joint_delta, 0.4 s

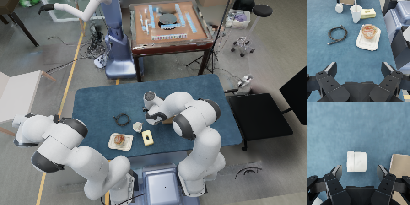R joints 11 16 14 -136 -25 158 -1, 491 -20 89, 18 -2 -98, 4 -100 3, 68. L joints 35 13 20 -116 -29 88 109, 340 527 221, 1 -71 -71, -100 -3 1, 85. Camera -101 -3 1233, 50 -3 -86, -11 -99 -3

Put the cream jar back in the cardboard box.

R543583444526431565563500 L500500500500500500500501
